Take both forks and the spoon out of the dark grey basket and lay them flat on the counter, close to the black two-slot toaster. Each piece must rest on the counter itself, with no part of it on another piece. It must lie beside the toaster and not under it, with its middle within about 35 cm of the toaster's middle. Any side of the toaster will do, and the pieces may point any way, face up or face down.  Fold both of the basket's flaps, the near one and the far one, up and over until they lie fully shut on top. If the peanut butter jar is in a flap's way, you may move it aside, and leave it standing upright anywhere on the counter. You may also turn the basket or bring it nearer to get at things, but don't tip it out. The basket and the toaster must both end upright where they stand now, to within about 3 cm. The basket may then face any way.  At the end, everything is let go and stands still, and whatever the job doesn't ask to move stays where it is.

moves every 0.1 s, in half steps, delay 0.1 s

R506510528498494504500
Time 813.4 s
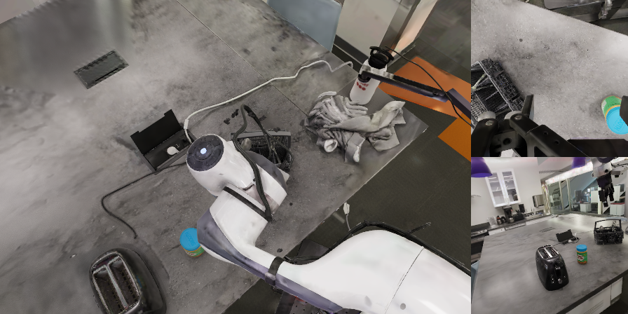C562 R510705328523597509449520417088e584624243

R511522556498488508500
R515532578497482510500
R518538594496480512460
R517540595496478512460
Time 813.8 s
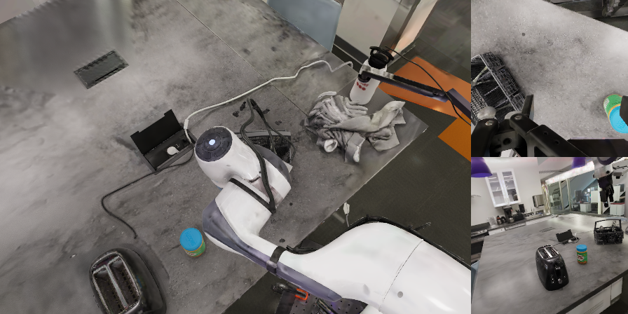C562 R512708336519598509453517413085e583624246

R514538593496478512460
R511536594495478513469
R508536595495478513479
R507534594495478513488
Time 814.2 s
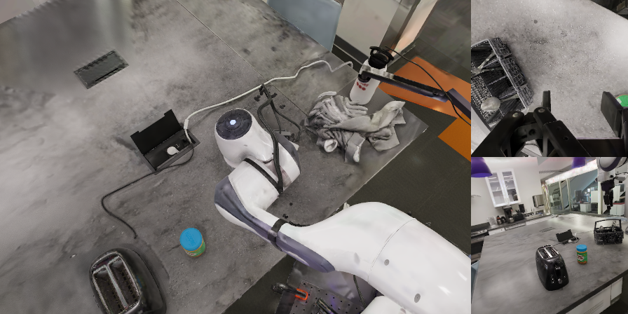C562 R515714348515599509461514409052e580624250

R507536597497478514500
R506536599497478514500
R507534597497478514500
R508534600497478514500
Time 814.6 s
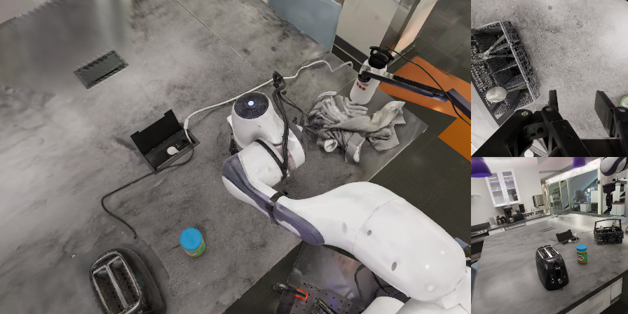C562 R518719360508599508470510405044e575624256

R507534601497478514500
R509534602497478514500
R509536602498478512500
R510536605498478512500
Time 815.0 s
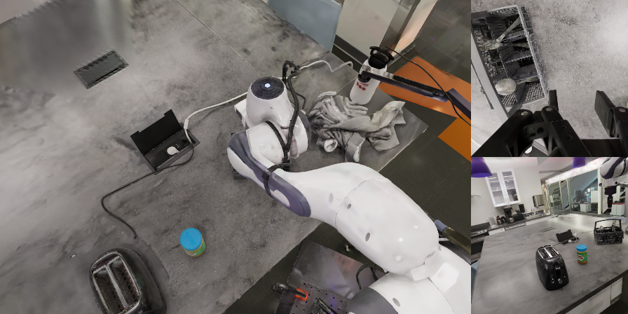C562 R520724373501600505479505402044e568626264

R510536605498478512500
R509536607498478512500
R511536608498476512500
R510534600499478511500
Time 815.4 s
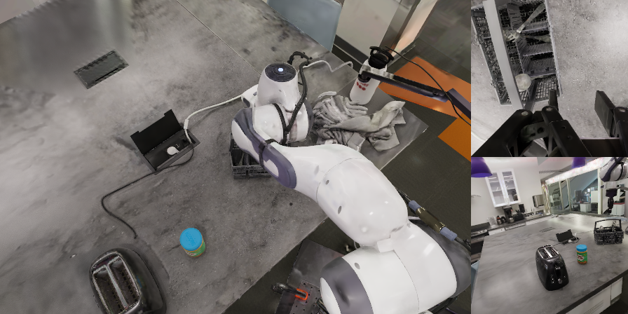C562 R523730388493600503491502400044e561631275

R506526578498484508500
R503520563496486507500
R498514551496486507500
R496510546496486507500
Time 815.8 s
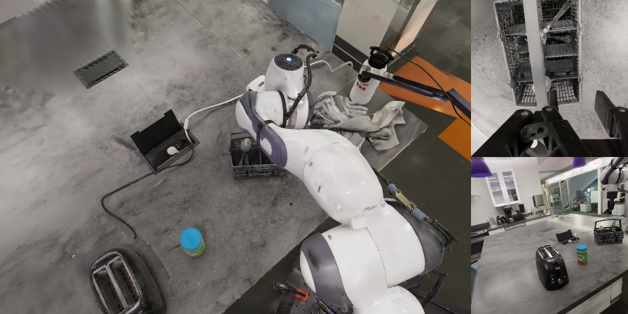C562 R525734397491600502497502400044e556636283

R497508539496488507500
R498508533496490507500
R498506529496492507500
R497504523496492507500
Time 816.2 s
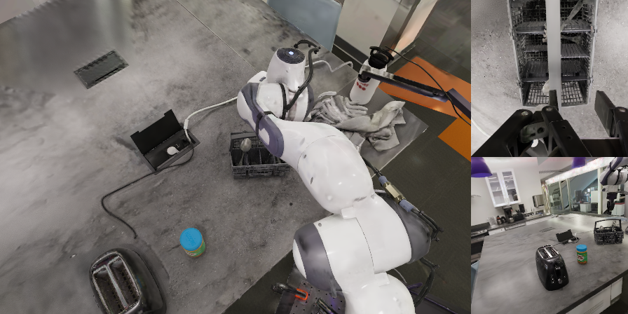C562 R526736403489599501502501400044e554640288

R497504523496492507500
R496502520496492507500
R497502519496494507500
R495502513499496506500
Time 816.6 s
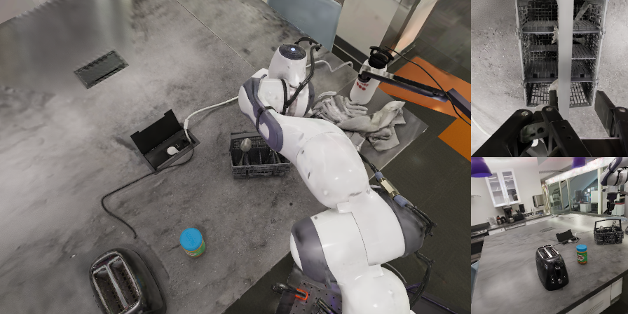C562 R526737406488599500504500400044e554642291

R494500508499496506500
R494498503497496505500
R492496502497498505500
R495496502497498505500
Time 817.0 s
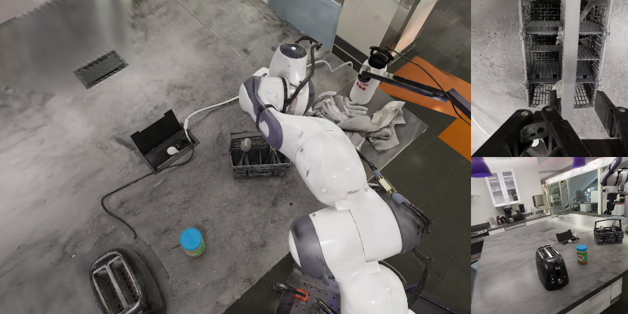C562 R526738407488599500505500400044e554643292

R495496502497498505500
R496496500
hold
hold
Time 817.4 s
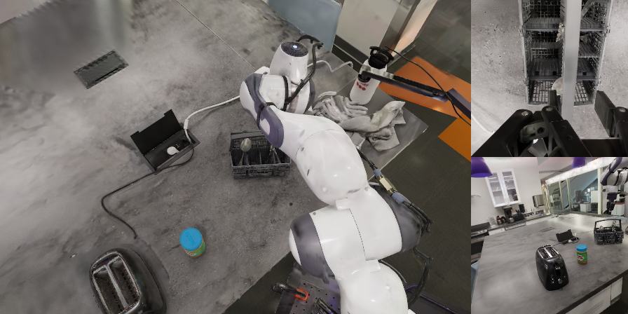C562 R526737407486599499506500400044e554643293

hold
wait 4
R496524498
R494542499
R491554500
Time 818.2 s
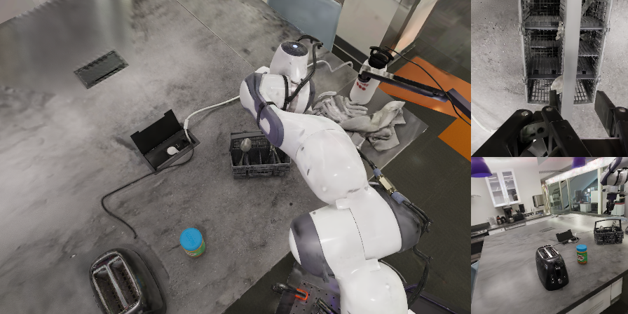C562 R525738407485599498506499400044e554644293

R490558502
R495542504
R497534505506500501500
R498526504508500502500
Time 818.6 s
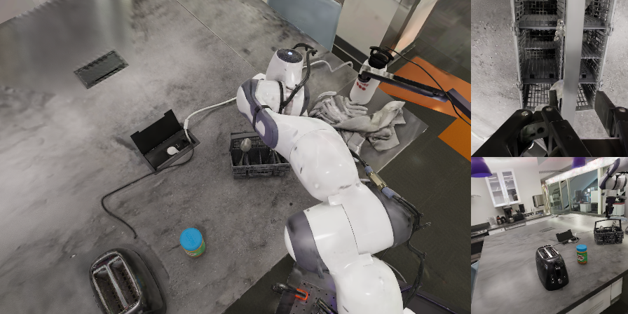C562 R524745406486599496507497400044e552646295

R498524504508502502500
R499524502506502501500
R499524502
R498524504
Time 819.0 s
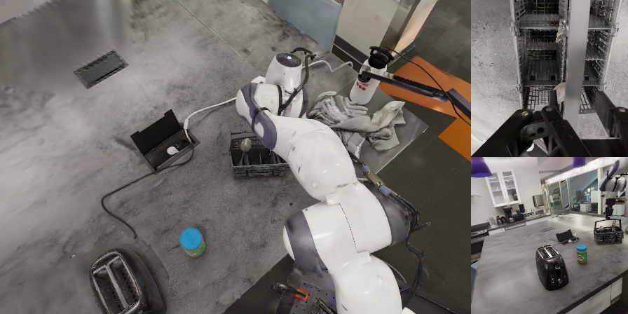C562 R523749407485599496507497400044e552647296

R498524504506502501500
R500518504506500501500
R501512503506500501500
R501508503506500501500
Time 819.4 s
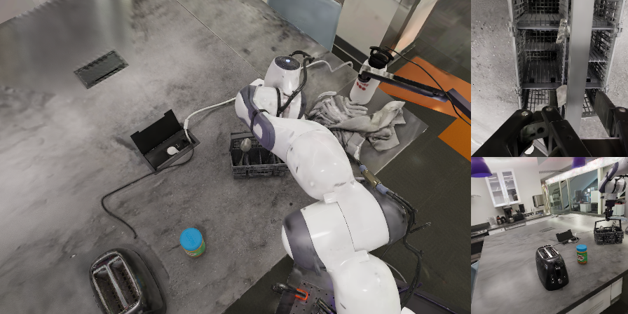C562 R523751407485599496507497400044e551648297

R501504503506502501500
R501504503506502501500
R501504503506502501500
hold
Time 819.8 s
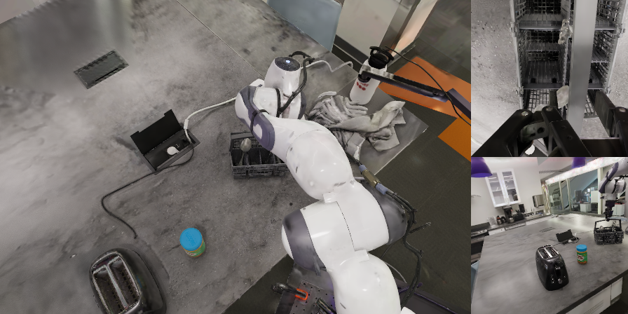C562 R523752407485599497506498400044e551648297

hold
R500496496
R500492496
R500492496
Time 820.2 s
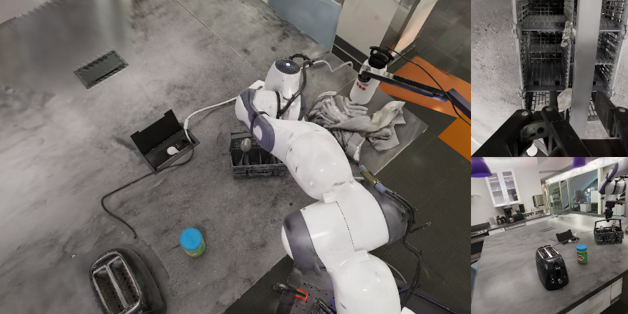C562 R523753408485599499506500400044e551648297

R500494496
R500496496
hold
hold
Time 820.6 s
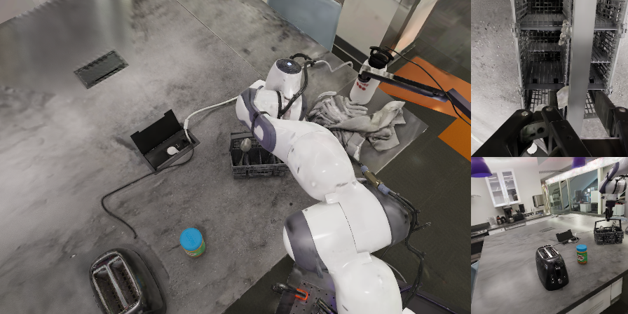C562 R523752407485599499506500400044e552647296

hold
hold
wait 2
R499502502501500498460
R499502502501500498460
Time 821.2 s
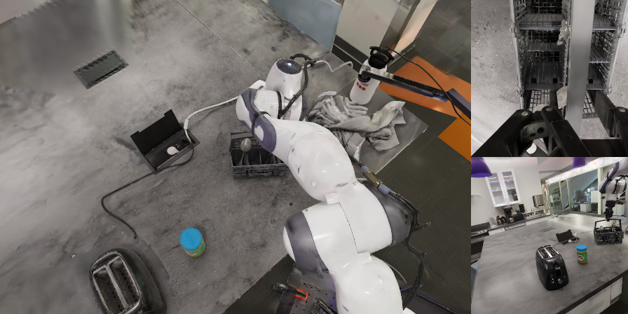C562 R523752407485599499506500400043e552647296

R501502503501500498460
R501502503501500498469
R504502502499500497479
R504502502498500499483
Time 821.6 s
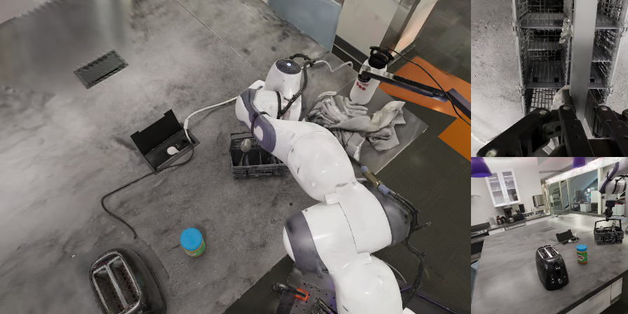C562 R522752407485599499506500400018e552647296

R504502502498500499483
R504502502498500499483
R504502502
R504502502
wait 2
R504494502499506497490
R504488500499512497490
R504488500499528497490
R504488497499540497490
R502488496501548498490
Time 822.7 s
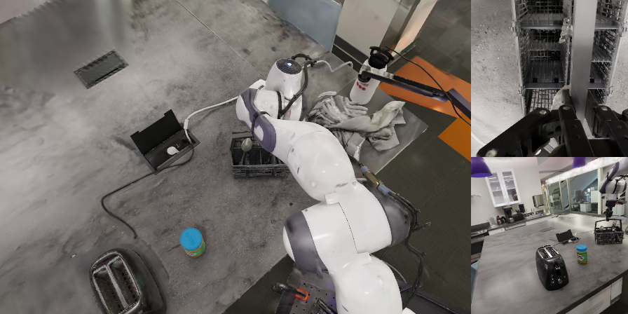C562 R523752407485599500499499400018e551647296

R500488496503552499490
R499488493503554499490
R501488489504556502490
R500488487504556502490
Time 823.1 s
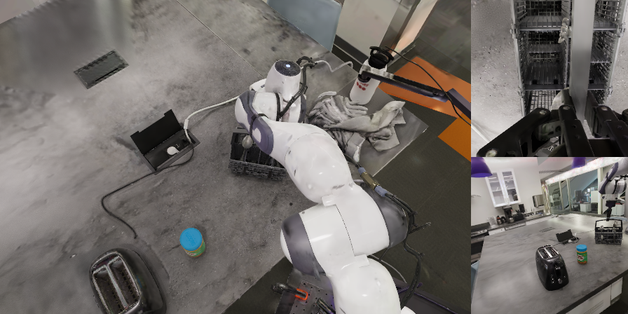C562 R524752408487599502476499403018e550646295

R500488487504556502490
R500488484503556504490
R500488484504556505490
R500486484505556503490
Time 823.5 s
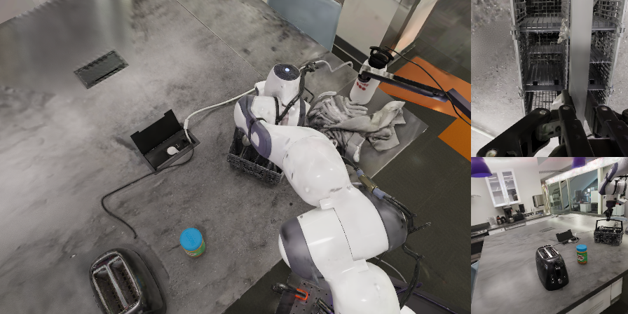C562 R525752407489599505451499413018e549645293

R500486484505556503490
R498486483505556503490
R500486484504556502490
R499492486504542502490
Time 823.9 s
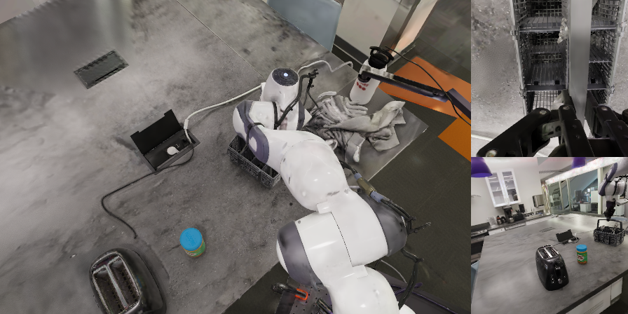C562 R525752407491599509430500429018e548644290

R500498487504528502490
R499504488504518502490
R501504489504512502490
R500504487504510502490
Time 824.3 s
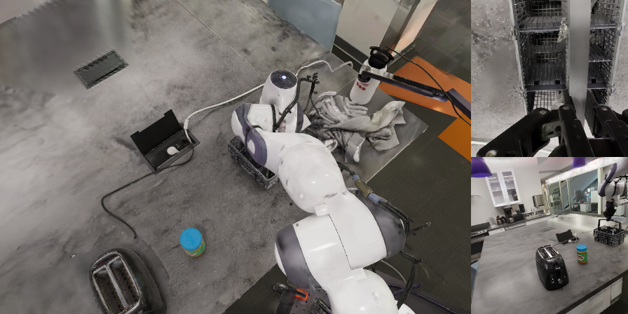C562 R525752407492599510421500438018e547644289

R500504487502508501490
R499504486502506501490
R499504486502506501490
R499504486502506501490
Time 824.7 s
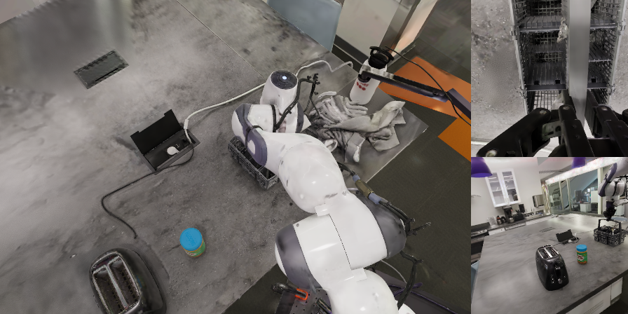C562 R525752407492599511420500439018e547643289

R498504487
R499504488
R498504490
R500504491
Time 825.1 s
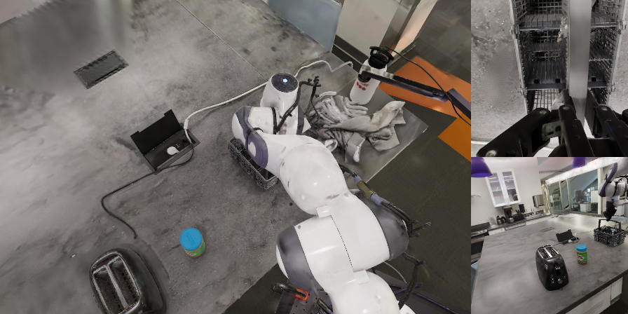C562 R525752406491599512419500441018e548642288

R499504493
R500504496
R500504496
R501504498
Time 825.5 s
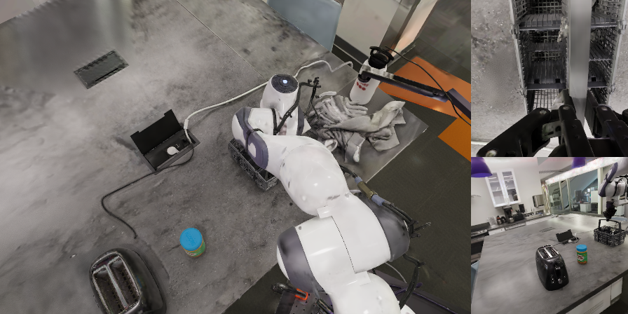C562 R525752405491599512419500442018e548642288

R501504498
R501504498
R501504498
R501504498
R501504498
R501504498
R501504498
R501504498498498499520
R501504498498498499520
R501504498498498499520
R499494506502500501511
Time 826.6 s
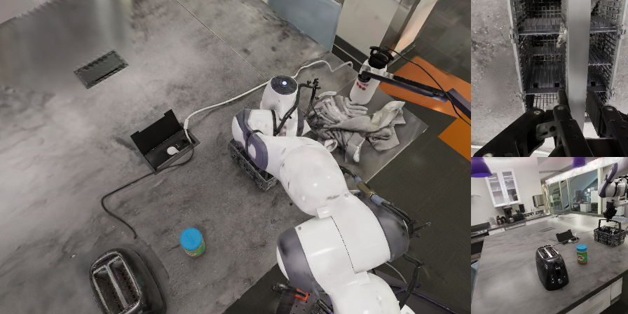C562 R526754403492599511419500441035e548642288

R496484516
R496482516
R496484516
R498488512
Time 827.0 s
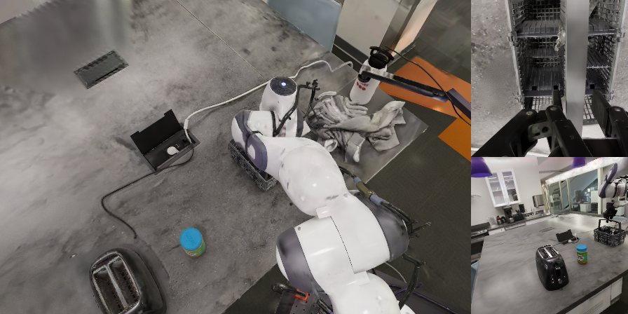C562 R525754404492599511419500441038e547642288

R501492507
R503496504
hold
hold
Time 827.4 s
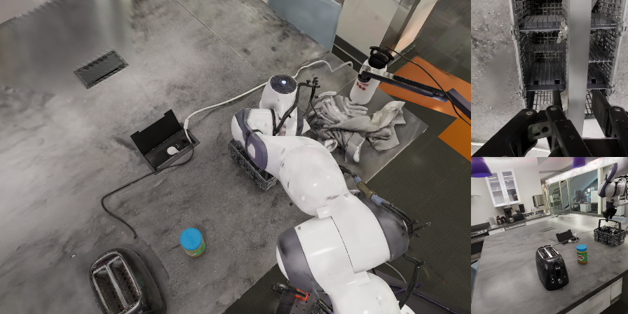C562 R525752405492599512419501441038e548642288

R502454496502502501511
R502406492502506501511
R496394500510520503509
R487400500513532505500
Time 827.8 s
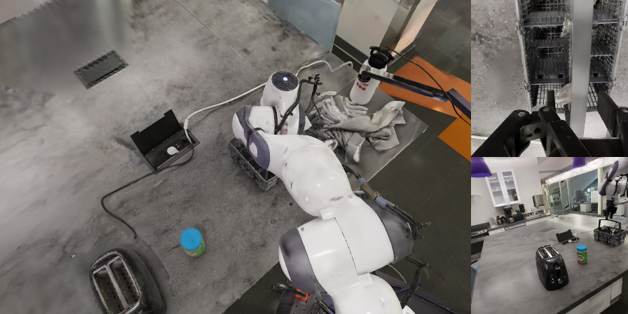C562 R526746407492599515418502443049e549641286

R478426502516540504500
R475452505519546503500
R474466511523548503500
R474472515523548503500
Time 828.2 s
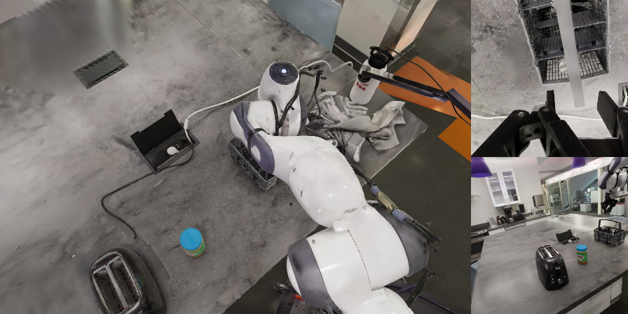C562 R523733410493596525408504460049e551637281

R475470516525548504500
R479468518525548504500
R479468518525550504500
R478470520525550504500
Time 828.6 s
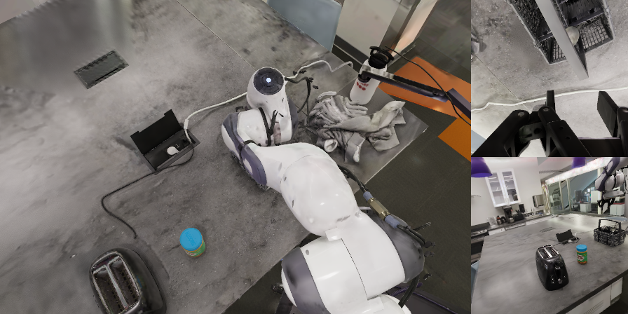C562 R518726414499592540401504488049e547636277

R478478520526550502500
R479484523526548502500
R480494521527548501500
R481500519529548502500
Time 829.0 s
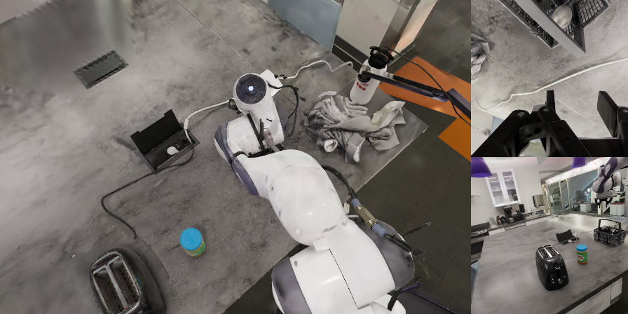C562 R515722415506588548401501510049e543637274

R481508515530550500500
R481516510530550500500
R481532501530550498500
R483546493531548496500
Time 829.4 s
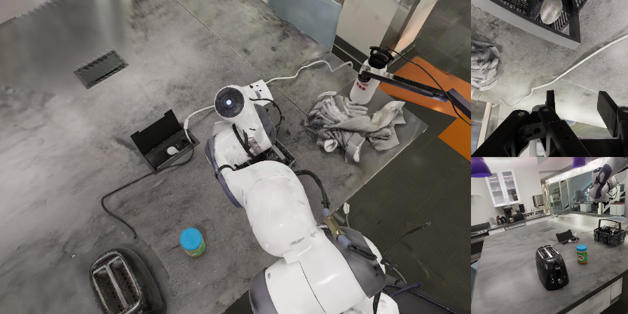C562 R512724416516582554407495535049e533641271

R489562483530544495500
R493572476530538495500
R496574473527534496500
R499574472526530498500
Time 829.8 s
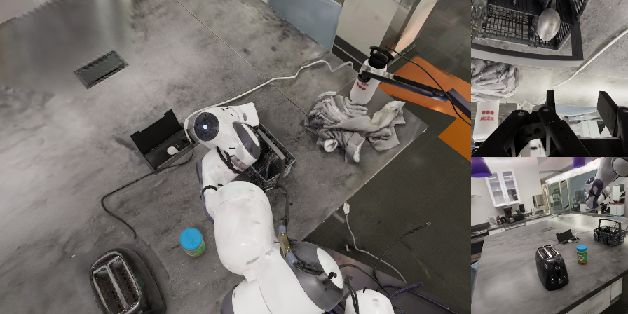C562 R510734412529576558417491555049e520650267

R498574470523530499500
R498570470522526501500
R498552478518520500500
R502542492516514500500
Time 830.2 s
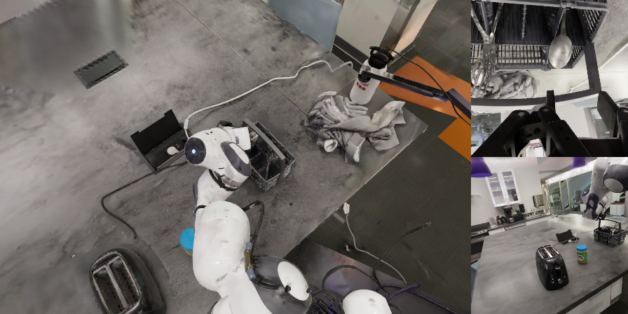C562 R510747406538572558426486566049e511659262

R507532504513512500500
R509528509511508501500
R508526511509506500500
R503524511508504502500
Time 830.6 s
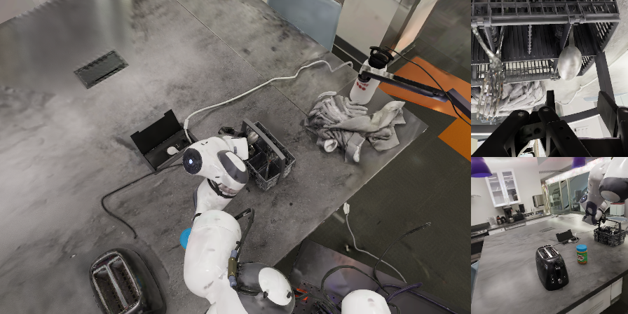C562 R512754405543569559430483570049e506666261

R501524512506504501500
R497524510505502503500
R494524511
R492524511505502503500
